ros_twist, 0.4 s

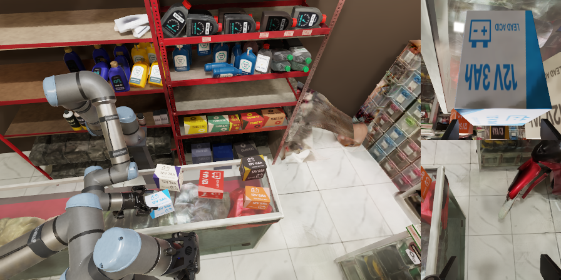R 367 -459 412, 46 -2 -89, -2 -100 1, 88. L 182 -116 121, 79 20 -58, -25 97 0, 88. Camera 395 -570 1141, 7 61 -79, 99 -12 0

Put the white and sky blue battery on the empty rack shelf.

right_twist: {linear: {x: 0.000, y: 0.000, z: 0.000}, angular: {x: 0.00, y: 0.00, z: 0.00}}
right_gripper: {position: 0.088}
left_twist: {linear: {x: 0.024, y: 0.006, z: -0.021}, angular: {x: 0.00, y: 0.01, z: 0.00}}
left_gripper: {position: 0.083}
